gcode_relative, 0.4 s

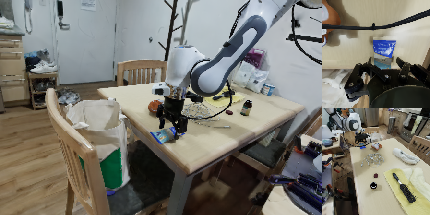R 525 276 16, -2 -2 -100, -99 12 2, 87. Camera 143 820 433, 57 -70 -42, -72 -68 15

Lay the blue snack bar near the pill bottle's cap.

G91 G1 X0.3 Y0.0 Z0.1
